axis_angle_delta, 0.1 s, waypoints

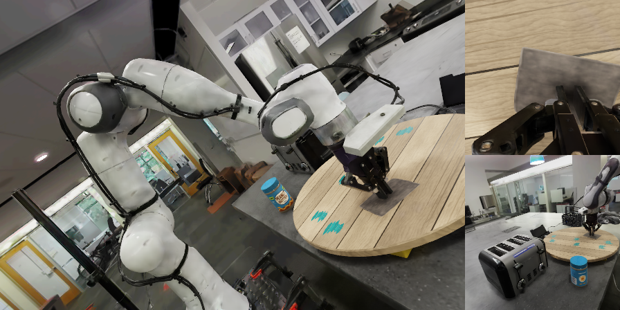R 460 -253 71, 0 -4 -100, -100 8 0, 15. Camera 112 -680 432, 27 95 -15, 72 -30 -62

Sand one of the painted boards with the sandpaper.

position: -4.2 -0.3 -0.5; rotation: -0.04 0.63 -0.78 1.7; gripper: 1.4
